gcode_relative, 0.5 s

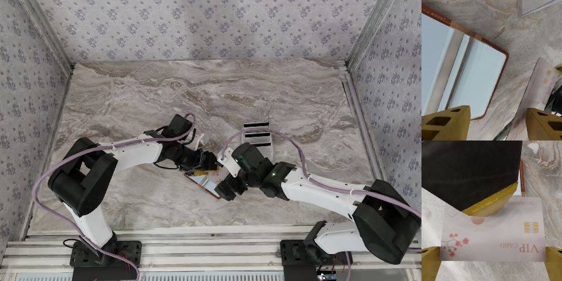R 213 -57 84, 37 48 -80, 79 -61 0, 84. L 240 -2 69, -10 -71 -70, -10 -69 71, 42. Camera -166 -7 970, 50 0 -87, 0 -100 -1

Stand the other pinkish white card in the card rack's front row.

T1 G91 G1 X0.2 Y-0.8 Z-0.4 A0.0 B0.1 C0.0 S81.2
T2 G91 G1 X1.0 Y-0.7 Z0.5 A-0.1 B0.1 C0.0 S42.4
